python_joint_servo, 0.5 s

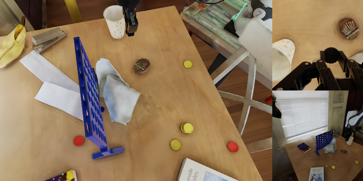R joints -30 7 -2 -138 -2 145 1, 425 -263 142, -1 -1 -100, 50 86 -1, 30. Camera 714 81 587, -30 -32 -90, -73 68 -1
arm.servo_j([-0.523, 0.120, -0.028, -2.400, -0.036, 2.537, 0.019])
arm.gripper.move(0.030)

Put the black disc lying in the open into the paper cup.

arm.servo_j([-0.625, 0.178, -0.088, -2.277, 0.013, 2.469, -0.195])
arm.gripper.move(0.000)
